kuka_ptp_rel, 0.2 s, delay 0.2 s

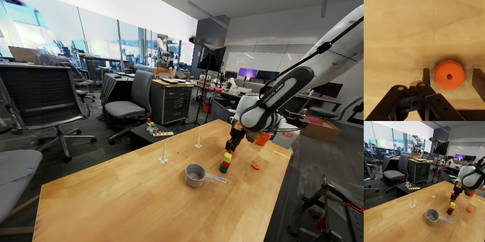R joints 0 46 -5 -114 7 158 -10, 580 -50 21, -1 0 -100, 0 100 0, 56. Camera 385 557 452, 66 -61 -44, -63 -77 12

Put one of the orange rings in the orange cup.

PTP_REL {A1 -0.32, A2 -0.02, A3 0.30, A4 0.04, A5 -0.10, A6 -0.04, A7 0.03}
GRIP(10.9)
